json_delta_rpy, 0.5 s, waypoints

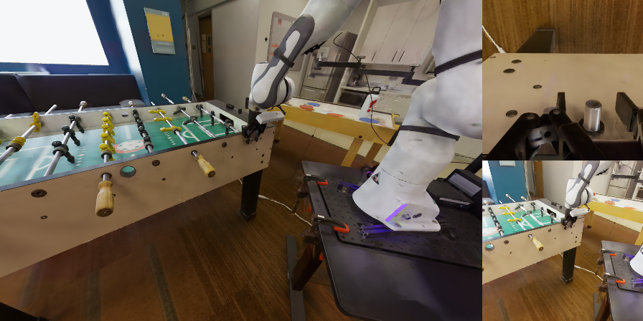R 463 -296 71, 7 -9 -99, 71 70 -1, 55. Camera 415 423 415, 11 -83 -55, -98 -17 5

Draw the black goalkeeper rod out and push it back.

{"arm": {"position": {"x": 8.3, "y": -7.0, "z": -8.1}, "rotation": {"roll": 0.2, "pitch": -1.0, "yaw": 0.4}, "grip": 0.00}}
